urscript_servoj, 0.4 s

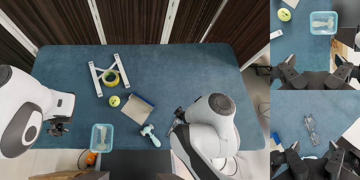R joints 8 -26 -8 -165 -5 141 9, 341 -246 168, 2 1 -100, -76 -65 -2, 64. L joints 0 -41 -1 -154 -1 112 44, 327 242 305, 0 0 -100, -100 0 0, 85. Camera 208 -24 870, 39 1 -92, 2 -100 0
servoj([0.1372, -0.4579, -0.1481, -2.8870, -0.0893, 2.4530, 0.1488]) # right
rq_move(62) # right
servoj([-0.0086, -0.7241, -0.0151, -2.6833, -0.0112, 1.9585, 0.7685]) # left
rq_move(0) # left

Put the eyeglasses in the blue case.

servoj([0.2109, -0.2057, -0.2155, -2.8892, -0.1088, 2.6840, -0.1261]) # right
rq_move(81) # right
